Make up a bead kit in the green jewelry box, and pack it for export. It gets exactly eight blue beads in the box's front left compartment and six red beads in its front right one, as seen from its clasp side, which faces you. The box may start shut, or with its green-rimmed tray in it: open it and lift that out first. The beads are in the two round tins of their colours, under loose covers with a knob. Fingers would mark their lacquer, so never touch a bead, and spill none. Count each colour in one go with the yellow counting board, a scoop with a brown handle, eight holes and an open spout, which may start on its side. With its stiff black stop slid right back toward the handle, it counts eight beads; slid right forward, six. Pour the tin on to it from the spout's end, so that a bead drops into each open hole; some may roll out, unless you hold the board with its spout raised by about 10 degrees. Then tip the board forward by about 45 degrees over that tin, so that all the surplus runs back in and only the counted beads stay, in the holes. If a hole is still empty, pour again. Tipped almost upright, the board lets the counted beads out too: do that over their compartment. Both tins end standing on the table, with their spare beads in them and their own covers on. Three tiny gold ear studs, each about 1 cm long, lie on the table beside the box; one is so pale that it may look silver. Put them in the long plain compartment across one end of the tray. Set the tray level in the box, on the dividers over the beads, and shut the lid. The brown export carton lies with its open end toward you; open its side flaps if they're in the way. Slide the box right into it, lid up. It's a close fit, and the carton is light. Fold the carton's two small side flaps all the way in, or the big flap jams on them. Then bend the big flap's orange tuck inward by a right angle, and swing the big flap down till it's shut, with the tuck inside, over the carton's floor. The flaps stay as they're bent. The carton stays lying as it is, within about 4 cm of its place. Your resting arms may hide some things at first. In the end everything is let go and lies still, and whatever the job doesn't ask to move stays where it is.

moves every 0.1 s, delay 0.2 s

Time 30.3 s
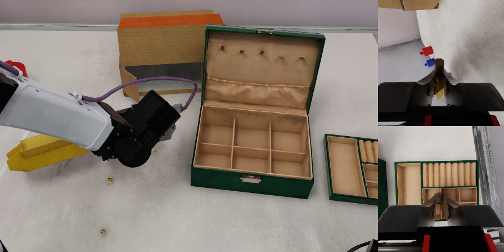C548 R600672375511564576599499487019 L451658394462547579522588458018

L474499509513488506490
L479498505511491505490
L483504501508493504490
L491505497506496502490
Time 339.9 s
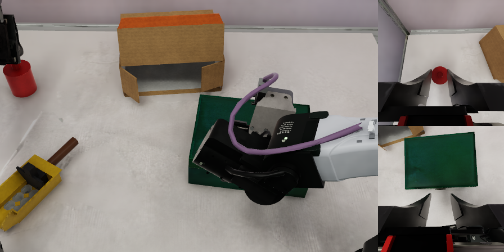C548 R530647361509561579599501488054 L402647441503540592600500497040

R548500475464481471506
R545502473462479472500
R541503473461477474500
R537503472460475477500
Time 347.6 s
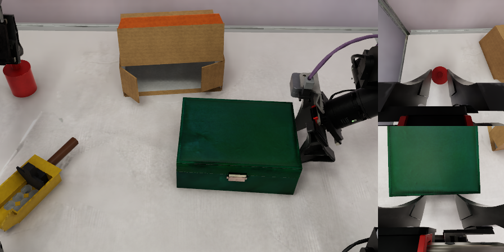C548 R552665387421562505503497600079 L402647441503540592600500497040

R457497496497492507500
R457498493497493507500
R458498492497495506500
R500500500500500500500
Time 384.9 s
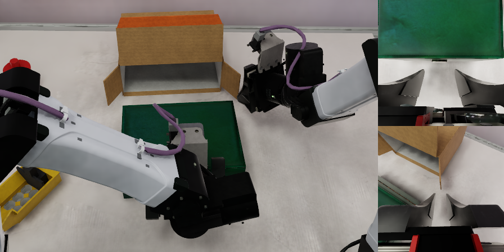C548 R532663422446542573581501559030 L500666357494562578600500508081

R483504510496492498494
R482497520499494499500
R483492525501496500500
R487491526504499501500 L504501504499502499500
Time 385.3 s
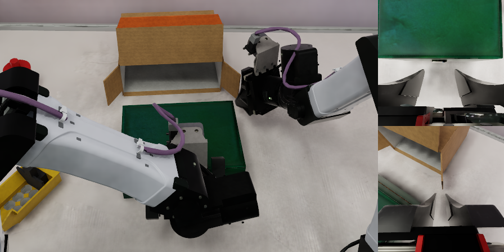C548 R530666423445546570579503561024 L500666357494562578600500508081

R489491527505501501500 L509501508499503498500
R492493521504501501500 L509501513499504498500
R492492517504500501500 L510501518499503497500
R495489513504499501500 L506501521
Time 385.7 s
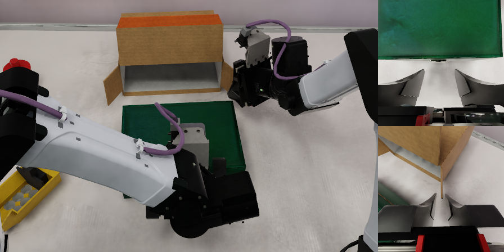C548 R526667428444545570579503562024 L500666357495562578600500506081

R496487510504499501500 L504500522
R497486510504499501500 L504500520
R497487510504499501500 L504500519
R497486510504499501500 L504499519
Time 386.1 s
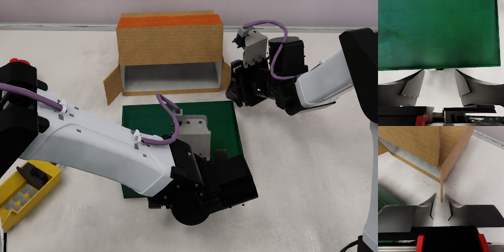C548 R526668429444545569579503562024 L501667362497563578600500504081

R497486510504499501500 L504498524501499497500
R497486510504499501500 L504498529503497496500
R497488509504499500500 L503497533504496495500
R498492505503499500476 L504497534504496495500
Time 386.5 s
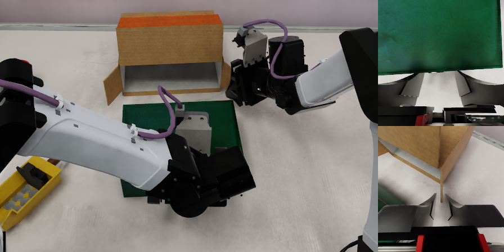C548 R525667430444544570579502562024 L501667363498566575600502501082

R500498501501499500476 L504497535505497496500
R500500499500499499485 L505497534505498496500
L505497534505498496500
L505497535506497496500
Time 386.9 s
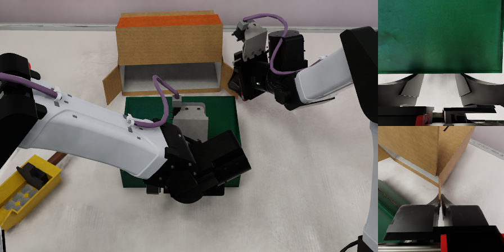C548 R525664432444542571579501562003 L500667368498566575600501501082

L504497536506496496500
L504497537506496496500
L504498538506496496500
L504497540506496496500
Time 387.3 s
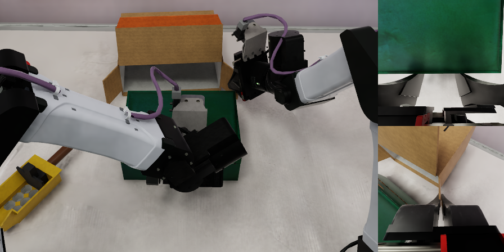C548 R525664432443542571578501562003 L500667372499567574600501501082

L504497540507496496500
L504497536507496496500
L504497535507495496500
L504496534507495496500
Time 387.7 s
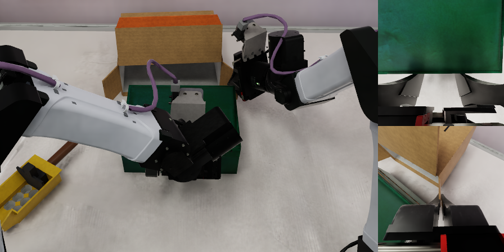C548 R525664432443542571578501562003 L499667377500567574600501500082

L503496534507494496500
L503496532507494496500
L501497530507493497500
L498497528507492498500
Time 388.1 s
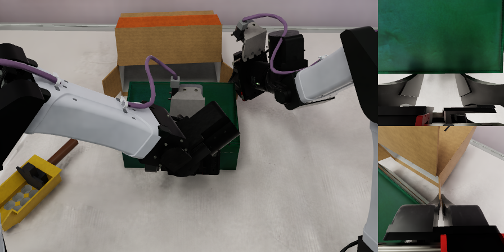C548 R525664432443542570578501563003 L499667379500567575600501499082

L495497527507490498500
L495497527507490498500
L495497527507490498500
L495497527507491498500
L495497526507491498500
L495497524507491498500
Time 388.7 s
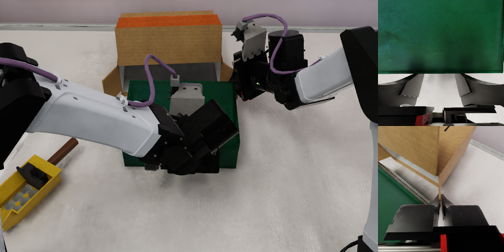C548 R525664432443542570578501563003 L499667380500567575600501500082

L497495518506493499500
L498495511505495499500
L499494506504497499500
L500495501
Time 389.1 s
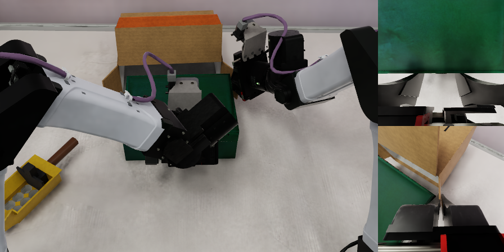C548 R525664432443542571578501563003 L498668385496564576600500505082

L501495499
L501496498
L501497498
L502497497
